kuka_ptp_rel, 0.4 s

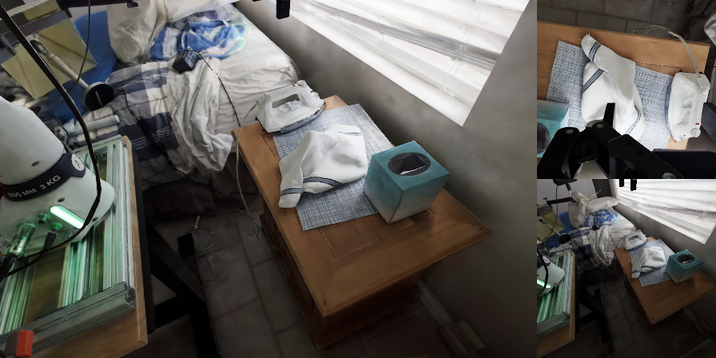R joints 2 -9 -6 -125 5 111 -12, 477 -20 391, -9 11 -99, -10 99 12, 80. Camera 297 -491 531, 17 64 -75, 92 -38 -12

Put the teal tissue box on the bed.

PTP_REL {A1 -1.41, A2 5.46, A3 -1.62, A4 2.22, A5 0.24, A6 3.82, A7 -1.87}
GRIP(72.1)
